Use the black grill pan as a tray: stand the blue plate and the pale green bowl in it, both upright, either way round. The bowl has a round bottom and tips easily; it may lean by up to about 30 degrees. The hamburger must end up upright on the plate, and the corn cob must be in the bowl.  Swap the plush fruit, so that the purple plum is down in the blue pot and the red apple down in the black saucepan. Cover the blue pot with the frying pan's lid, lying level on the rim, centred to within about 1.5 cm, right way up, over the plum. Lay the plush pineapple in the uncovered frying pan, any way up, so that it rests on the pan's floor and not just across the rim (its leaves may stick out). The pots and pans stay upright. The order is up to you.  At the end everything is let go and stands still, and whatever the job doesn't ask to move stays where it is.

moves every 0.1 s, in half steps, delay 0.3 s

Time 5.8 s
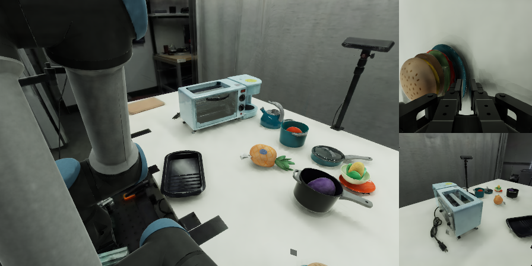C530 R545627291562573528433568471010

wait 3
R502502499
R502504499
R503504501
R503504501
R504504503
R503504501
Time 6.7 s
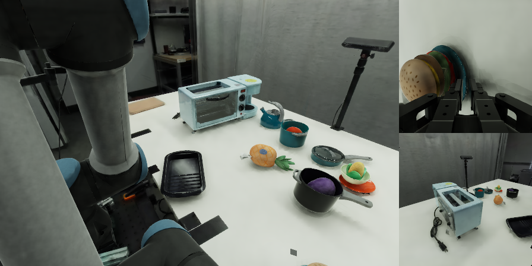C530 R545628291562573528433568471010

R503504501
R503504501
hold
R503502501
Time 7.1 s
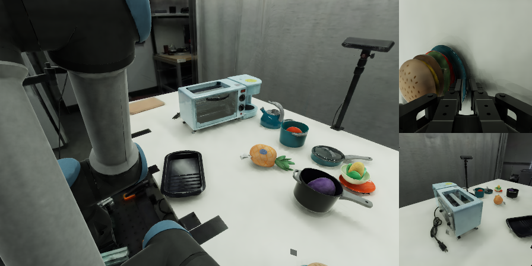C530 R546628292562573528433568471010

R503502501
hold
R503504501
R503504501
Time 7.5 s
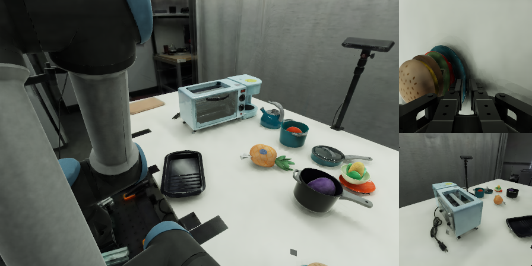C530 R546629292562573528433568471010

R503504501
R500500500
R500500500
hold
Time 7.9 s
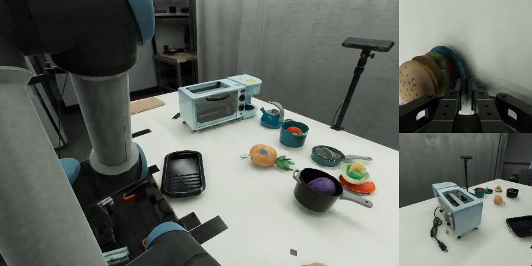C530 R547629292562573528433568471010

hold
R500500500500500500490
R500500500500500500490
R500500500500500500491
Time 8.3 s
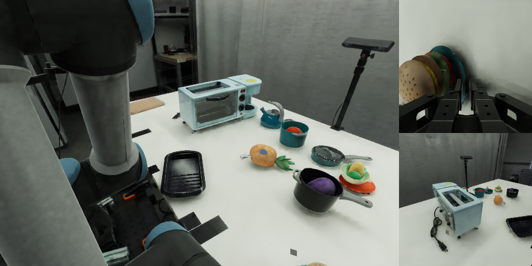C530 R547629292562573528433568471010

R500500500500500500495
R500500500500500500495
R500500500500500500495
hold
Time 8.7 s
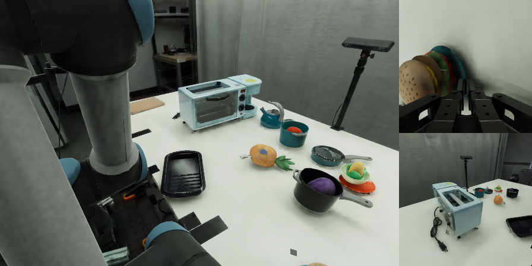C530 R547629292562573528433568471005

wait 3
R500490500
R500480500
R500462500502500495495
R500450500504500489495
R500436500506500484495
R500430500506500484495
R500454500504500489495
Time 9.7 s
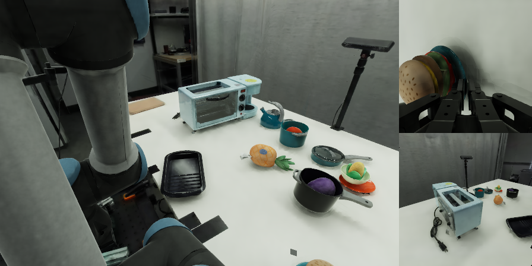C530 R547625292563572528434569471005

R500480500
hold
hold
hold
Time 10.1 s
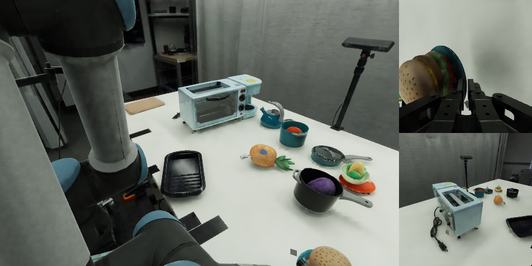C530 R547615292569566530440575474005

R498498510500498500495
R495498540499488503495
R487496584497476504495
R475494629495462504495
R458494664494452505495
R440494690494442505495
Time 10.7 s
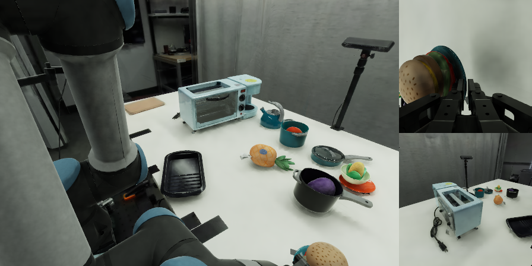C530 R546615296567566533440575471005

R417494708494436505495
R394494714497430504495
R370496712499428503495
R353498698501426502495
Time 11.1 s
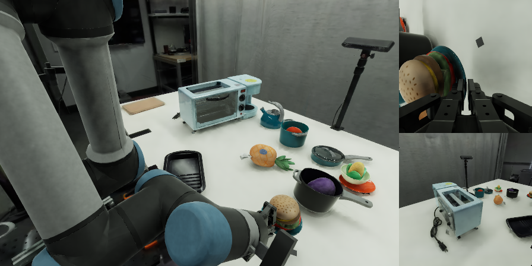C530 R538614326552570550450572451005

R342500681502430499495
R342500657504434498495
R349500629505442497495
R368500600504450500496
